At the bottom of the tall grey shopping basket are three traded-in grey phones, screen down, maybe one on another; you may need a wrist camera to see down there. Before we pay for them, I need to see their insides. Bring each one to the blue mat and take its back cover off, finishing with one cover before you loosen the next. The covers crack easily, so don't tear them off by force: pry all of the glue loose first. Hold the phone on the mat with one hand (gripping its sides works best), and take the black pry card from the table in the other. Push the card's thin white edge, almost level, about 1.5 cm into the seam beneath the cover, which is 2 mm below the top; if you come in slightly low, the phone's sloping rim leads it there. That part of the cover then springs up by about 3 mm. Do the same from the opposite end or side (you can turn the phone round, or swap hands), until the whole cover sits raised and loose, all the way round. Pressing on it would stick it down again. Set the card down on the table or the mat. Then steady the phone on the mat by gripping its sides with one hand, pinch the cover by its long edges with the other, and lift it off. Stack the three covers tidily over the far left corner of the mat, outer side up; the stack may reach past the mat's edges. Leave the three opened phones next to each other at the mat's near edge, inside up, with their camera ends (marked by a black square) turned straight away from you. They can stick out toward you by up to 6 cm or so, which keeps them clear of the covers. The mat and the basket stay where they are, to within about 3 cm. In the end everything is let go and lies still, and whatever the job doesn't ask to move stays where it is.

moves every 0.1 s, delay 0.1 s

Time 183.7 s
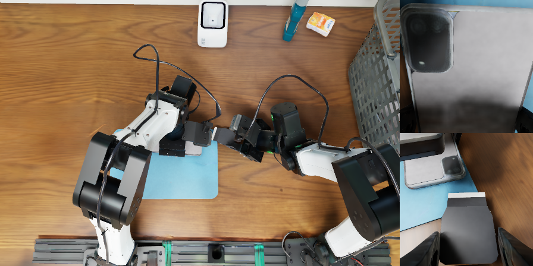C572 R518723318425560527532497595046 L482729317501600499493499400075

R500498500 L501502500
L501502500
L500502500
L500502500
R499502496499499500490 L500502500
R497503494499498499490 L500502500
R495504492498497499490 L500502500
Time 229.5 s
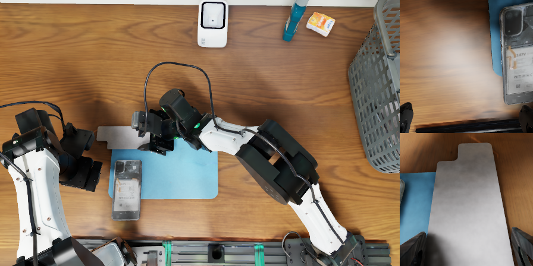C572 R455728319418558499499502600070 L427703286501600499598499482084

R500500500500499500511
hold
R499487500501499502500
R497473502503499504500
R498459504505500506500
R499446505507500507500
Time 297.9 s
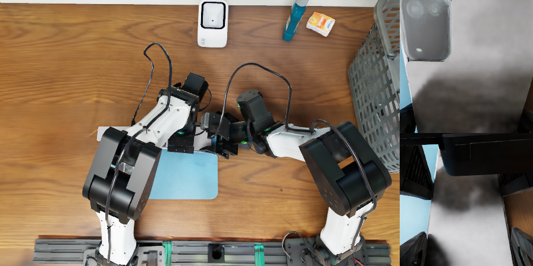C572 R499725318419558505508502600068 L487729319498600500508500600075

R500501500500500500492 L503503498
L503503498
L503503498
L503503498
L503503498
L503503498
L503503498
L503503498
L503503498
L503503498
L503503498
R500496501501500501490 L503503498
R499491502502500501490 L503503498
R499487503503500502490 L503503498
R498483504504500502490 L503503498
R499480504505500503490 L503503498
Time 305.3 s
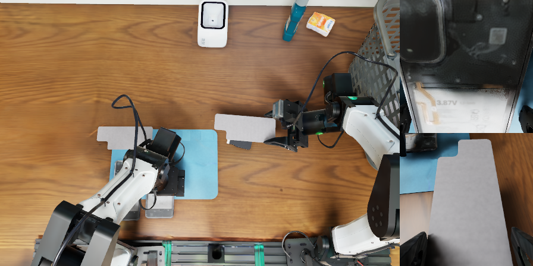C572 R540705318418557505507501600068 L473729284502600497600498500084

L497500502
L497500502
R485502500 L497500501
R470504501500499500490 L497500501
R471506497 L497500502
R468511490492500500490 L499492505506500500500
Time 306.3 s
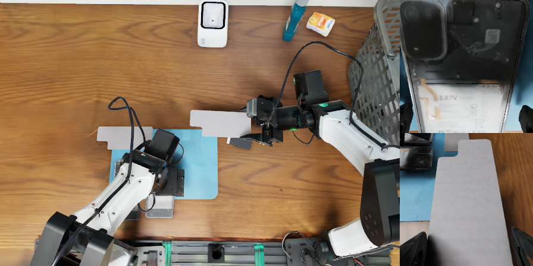C572 R524704321416554506503493600068 L473727284503600501600497500084

R462524490489503497490 L503466518518500495500
R462528490487503496490 L489470512512501497500
R463530492488503496490 L476473508507502499500
R462527495490503496490 L470475505504504500500
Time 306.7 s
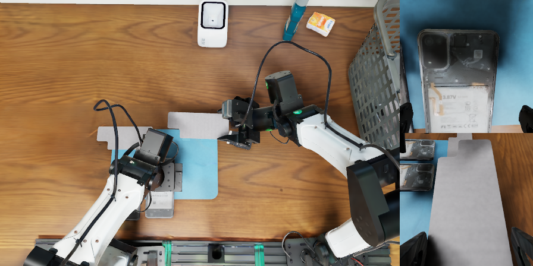C572 R510704320415553504501494600068 L473719289508598516600491499084

R461523498492503497490 L469474506503508500500
R460519501494503497490 L468471508503510500500
R460519501494503497490 L467470510503511500500
R459520501495503497490 L466470510503512500500
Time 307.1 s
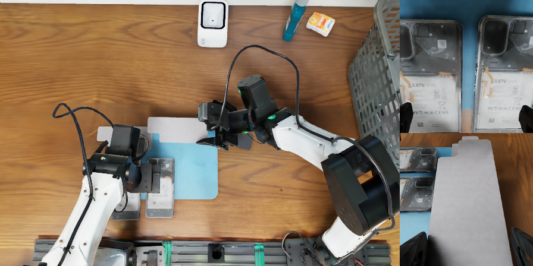C572 R495708318415553501499498600068 L458716286505600508600495500084

R459521502495503497490 L465472509503512501500
R459521502496503496490 L464474508502512501500
R459521502496503497490 L463475507501512502500
R459521502497503497490 L461475507501512503500
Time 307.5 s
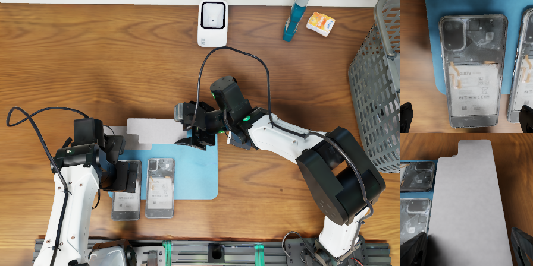C572 R482710319416554499498499600068 L447711285505600504600495496084

R459522501497503497490 L460476506501512504500
R460524501497503497490 L461477505501511505500
R463524501497503497490 L464478505501510505500
R469524501497503497490 L469480505501509505500
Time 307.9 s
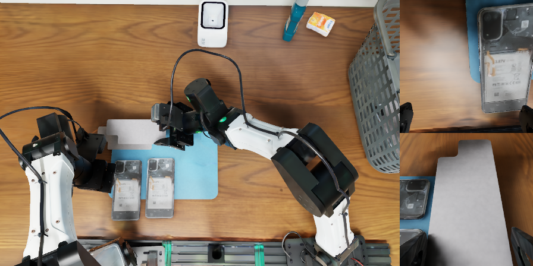C572 R467713319415553498497500600068 L433707284506600498599494489084

R477526501498503497490 L480483506502507505500
R482527501498503497490 L489485506503505504500
R489526500498503497490 L494486506504503504500
R492526499498502497490 L495486506504501504500
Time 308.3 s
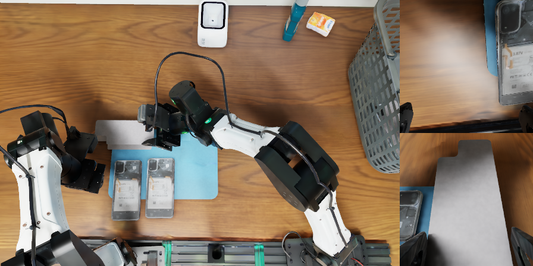C572 R460716319415553498498500600068 L428706284504600496599495484084

R493525499498502497490 L495486506504500504500
R493525499499502497490 L495486506504500503500
R494523498499502497490 L496488505504500503500
R496523497499502497490 L498492503503500502500
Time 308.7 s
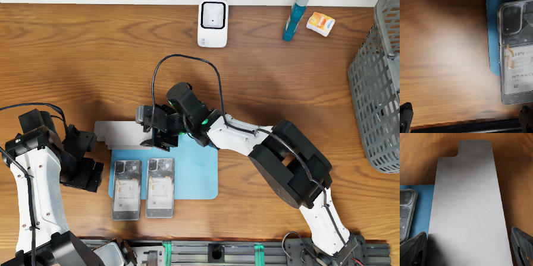C572 R458720320416554498498501600068 L427704285503600497598497483084

R497523498 L499494501
R497525498498502498490 L499496501
R498525497498501497490 L500498501
R499523496498501497490
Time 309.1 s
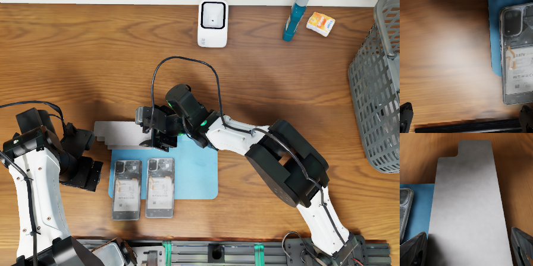C572 R457721320415553499499500600068 L427703286501600499598498483084

R499519496498501497490
R498517496499501498490
R498517496499501498490
R499518496498501497490
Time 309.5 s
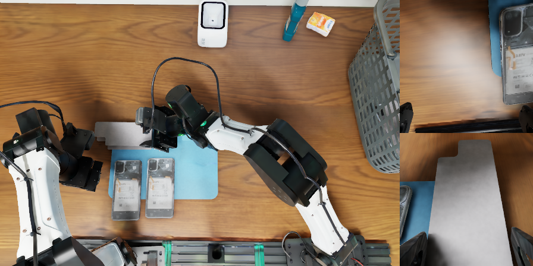C572 R457722320415553499499500600068 L427703286501600499598499483084

R500517496498501497490
R500511498
R500504499
hold
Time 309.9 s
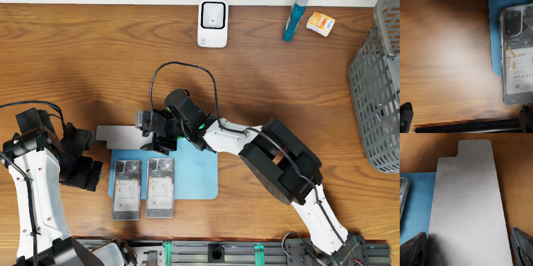C572 R457727319417555498499502600068 L427703286501600499598499483084

hold
hold
R501502499
R501503499
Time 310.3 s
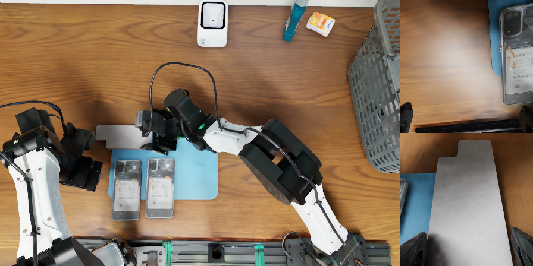C572 R457726319417555499500501600068 L427703286501600499598499483084

R501504499499500499516
R501504499499500499516
R501504499499500499511
R501504499
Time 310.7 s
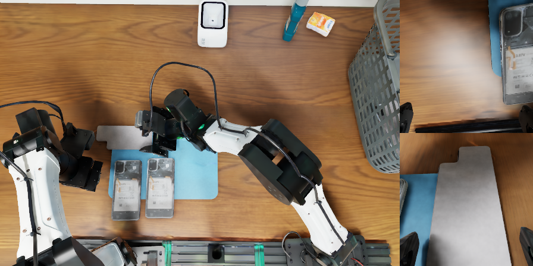C572 R457726319416555499500501600082 L427702286501600499598499483084

R501503499
R501503499
hold
R501501499
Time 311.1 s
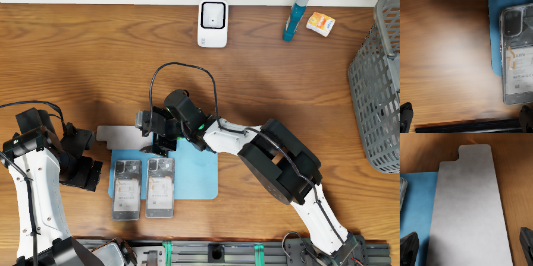C572 R457727319417555499500502600082 L427702286501600499598499483084

R499486501502500502500
R497473503504500504500
R498459505506501506500
R499445506507501507500
R517436507507504505500
R536434508506508502500
R544443508505509500500
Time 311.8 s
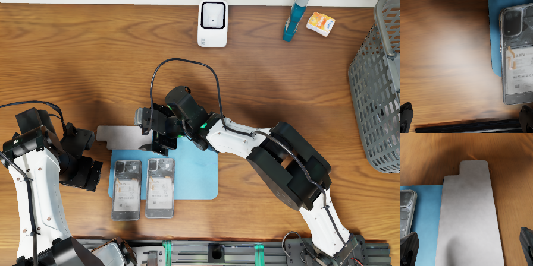C572 R459718318416554501501500600082 L427702286501600499598499483084

R545451513505511500500
R543459512505510499500
R531470508504507499500
R531469508505506500500
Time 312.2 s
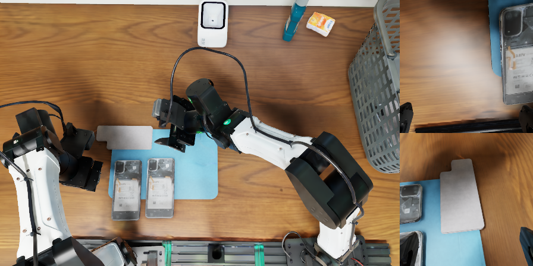C572 R472706320418557509511499599082 L427702286501600499598499483084

R535468507504507499500
R542464507504508498500
R530465508506506500500
R530466507506506500500
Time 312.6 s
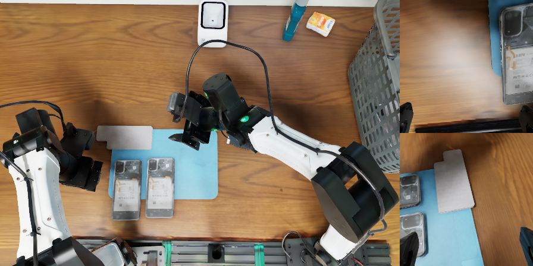C572 R482701322422560515518500598082 L427702286501600499598499483084

R535470505504506498500
R542468506504508498500
R531469507506506500500
R531469505506506500500
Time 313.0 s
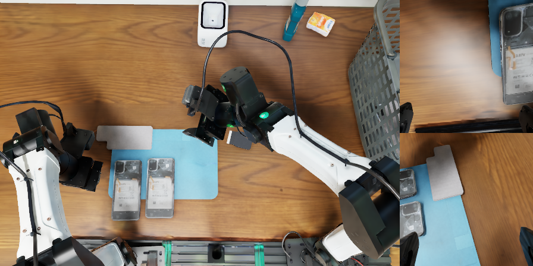C572 R492694323425563520525499597082 L427702286501600499598499483084

R535472503504506498500
R542468505504507497500
R531470506506505499500
R536463507507506499500
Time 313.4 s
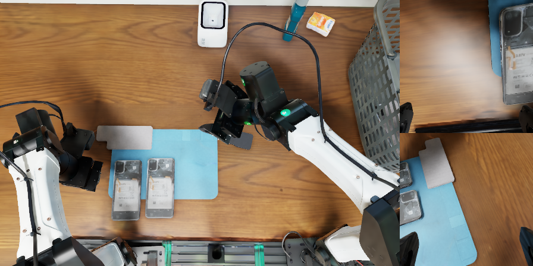C572 R502689324429567524532500595082 L427702286501600499598499483084

R547457507505509498500
R551450510507510498515
R544446513510508499515
R539452510509506499507
